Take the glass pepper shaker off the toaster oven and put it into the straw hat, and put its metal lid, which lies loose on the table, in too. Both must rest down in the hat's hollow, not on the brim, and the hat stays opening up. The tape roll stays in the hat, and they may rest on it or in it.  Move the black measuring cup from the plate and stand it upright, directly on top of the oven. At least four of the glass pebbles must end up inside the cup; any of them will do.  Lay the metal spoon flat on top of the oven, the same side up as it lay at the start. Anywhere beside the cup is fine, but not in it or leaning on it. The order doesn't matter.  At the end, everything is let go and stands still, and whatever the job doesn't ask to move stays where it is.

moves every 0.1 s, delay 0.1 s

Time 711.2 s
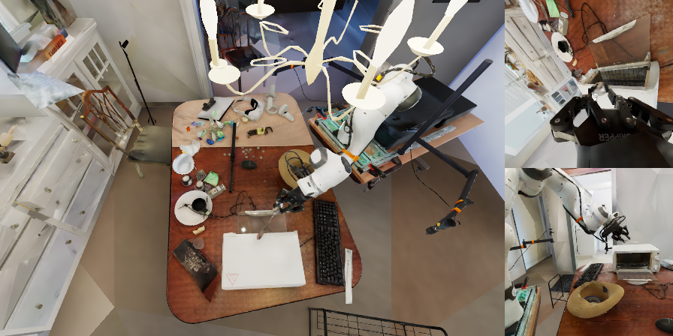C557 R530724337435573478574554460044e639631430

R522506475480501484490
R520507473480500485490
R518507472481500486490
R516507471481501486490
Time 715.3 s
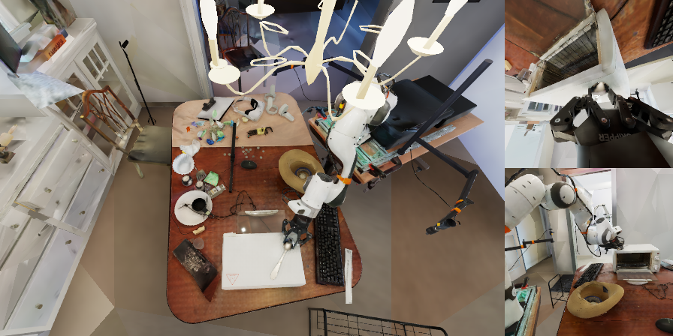C557 R541747304462571441584500446044e617653425

R500503502501500500514
R501500500501500500507
R504500498
R504500498
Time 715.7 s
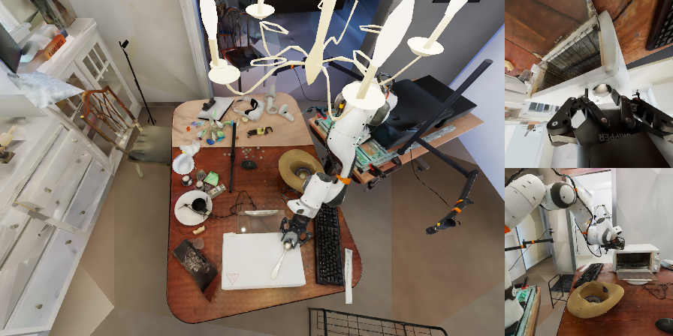C557 R541748305462572442584501446058e617653425

R504500498
R504500498
R504500498
R504500498
R504500498
R505490501
R507481503
R511466509
R514451515500501500500
R513443523
R512441530499503500500
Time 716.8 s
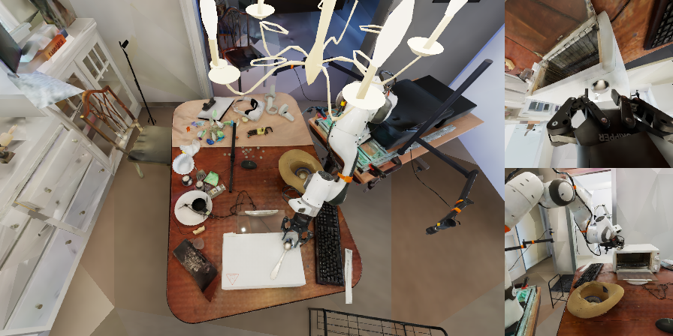C557 R542744306462572442584501446058e618649427

R500458538499504500500
R490475544499505499500
R489487536499504499500
R483495534498504499500
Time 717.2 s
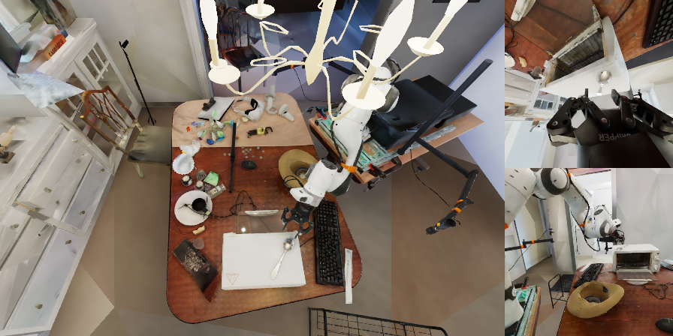C557 R540735315460573444583503444058e621640432

R480497530497503500500
R477498530496503501500
R483493521496501501500
R482494520496501502500
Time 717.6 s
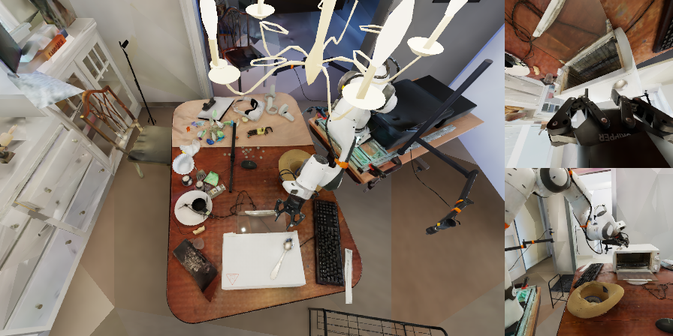C557 R533739326458574447579502439058e617639435

R480495520495501502500
R476498522495501503500
R481496516496500503500
R478498517496500503500
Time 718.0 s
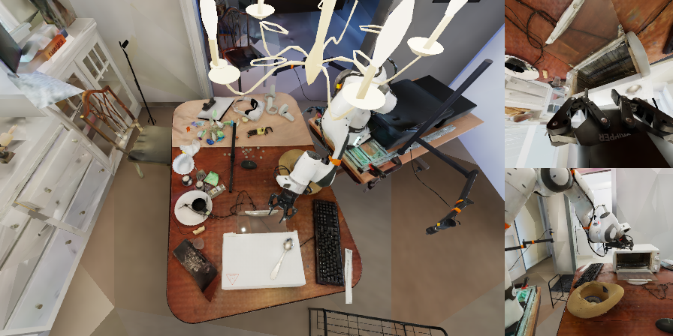C557 R526742334456574448577502437058e614639438

R477498518496500503500
R473499521495501503500
R478496515495500503500
R477496516495500503500
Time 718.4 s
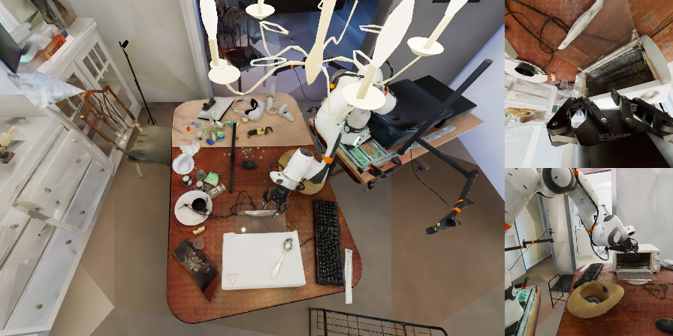C557 R518746342454574450575502434058e609641441

R475497517495500503500
R471498520495501503500
R476494513496500503500
R474495513496500503500
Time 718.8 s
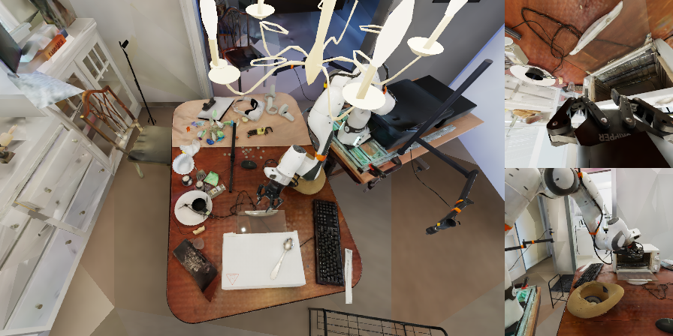C557 R512751351453573451574501432058e604644445

R471495513495501503500
R467497516495501504500
R472494511495500504500
R470496513495500504500
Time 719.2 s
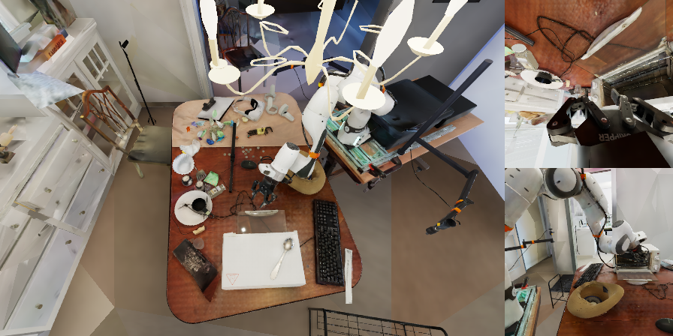C557 R505754359452574452572501430058e600646449

R468496514495501504500
R464497517495501504500
R470494511495501504500
R469495512495501504500
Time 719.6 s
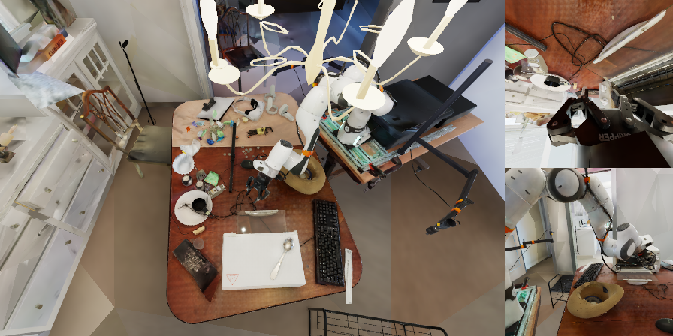C557 R497758367451574453570501428058e596650453

R467495514495501504500
R464497517495501505500
R469494512495501505500
R467495514495501504500
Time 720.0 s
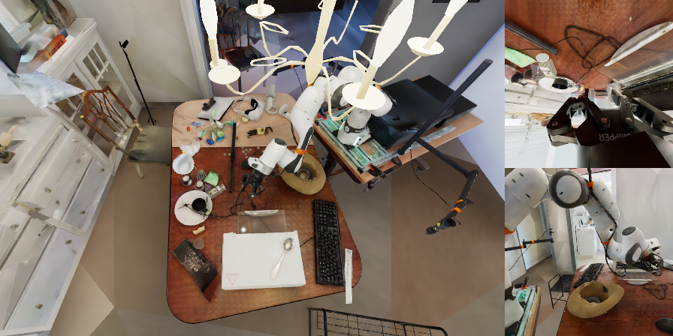C557 R490762374449573454568501426058e592655458

R465495515495501504500
R462497519495501504500
R467494515496501504500
R465496517496502504500
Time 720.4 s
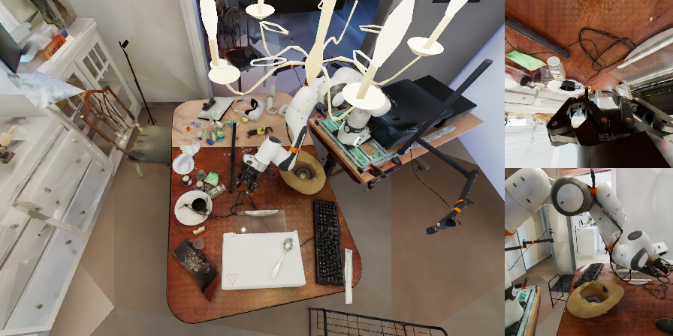C557 R483766381448572454566500425058e588660463

R464497517497502504500
R461498519497502504500
R467495514497501504500
R465495517497502504500
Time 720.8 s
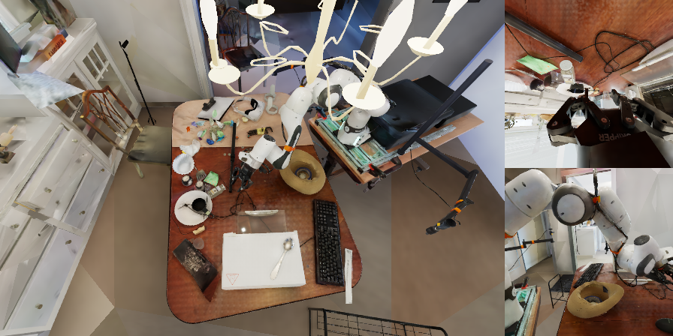C557 R474770390446572456564500423058e584667468

R462496520497502504500
R459498523497502504500
R465494518497502504500
R463498519497502504500
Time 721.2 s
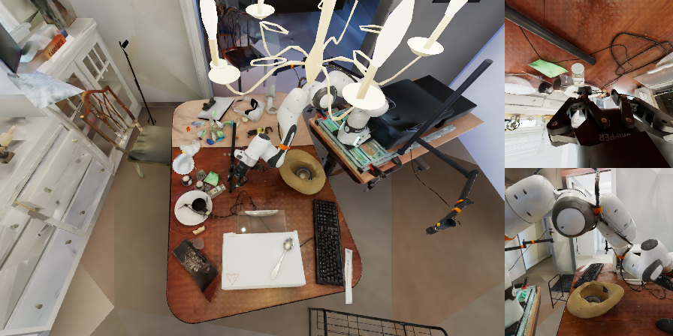C557 R468774396445572457562500421058e582673472

R462501517497502504500
R462502516497502504500
R467497512497502505500
R471499507497502505500
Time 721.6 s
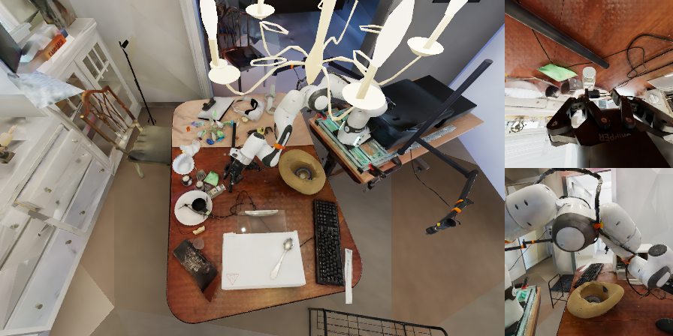C557 R461778402445572458560500420058e581681476

R475500503497501505500
R477500499498501504500
R478499500498501504500
R479494502498501505500
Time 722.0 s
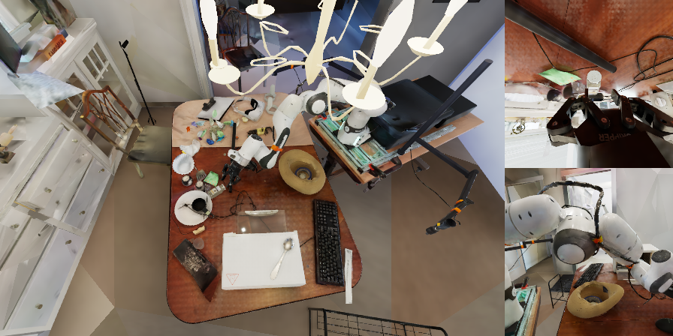C557 R458783403444571457560499420058e581688476

R480491501498501505500
R482491500499500505500
R482491499499500504500
R483491499499501504500
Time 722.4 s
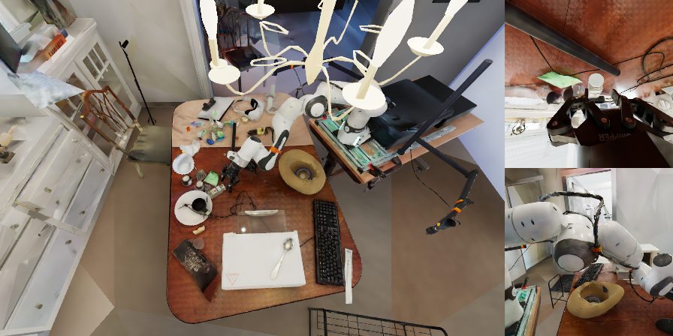C557 R457787403444571457560499420058e581694475

R483492499499501504500
R483490500499501504500
R484488501499501504500
R485485502499501504500
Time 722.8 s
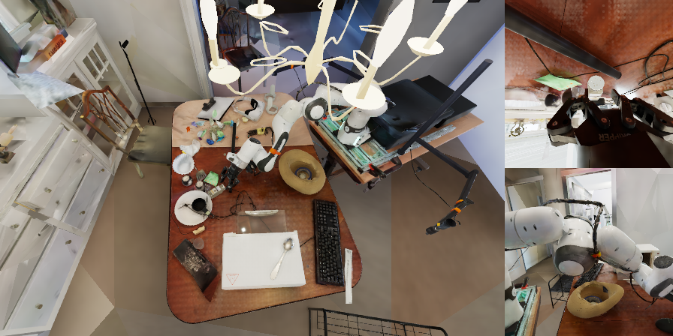C557 R456789402444571457560499420058e582697474

R485484502499501504500
R486483502499501504500
R486482502499501504500
R489485502499501503500
